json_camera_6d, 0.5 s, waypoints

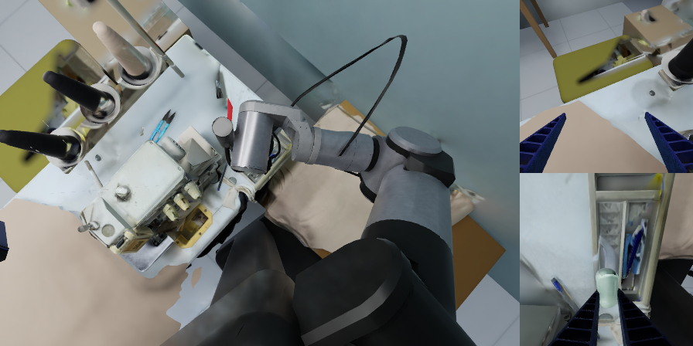R -27 -35 696, -2 5 100, 76 65 -2, 25. L -595 129 480, -33 -71 62, 92 -38 7, 103. Camera 727, 2 -4 -100
{"right": {"position": [-0.027, -0.035, 0.696], "rotation": [0.649, -0.759, 0.049, 0.760, 0.649, -0.018], "gripper": 0.025}, "left": {"position": [-0.595, 0.129, 0.480], "rotation": [-0.186, -0.598, -0.779, 0.925, -0.375, 0.067], "gripper": 0.103}}

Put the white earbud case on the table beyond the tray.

{"right": {"position": [-0.015, -0.090, 0.682], "rotation": [0.144, -0.988, 0.045, 0.989, 0.145, 0.015], "gripper": 0.000}, "left": {"position": [-0.595, 0.129, 0.480], "rotation": [-0.186, -0.598, -0.779, 0.925, -0.375, 0.067], "gripper": 0.103}}
